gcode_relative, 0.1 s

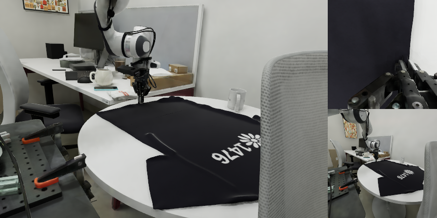R 638 329 23, -1 0 -100, -8 100 0, 9. Camera 81 -541 345, 60 73 -33, 79 -61 6

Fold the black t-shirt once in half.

G91 G1 X0.3 Y0.0 Z-0.3 A0.0 B0.0 C0.0 S0.0
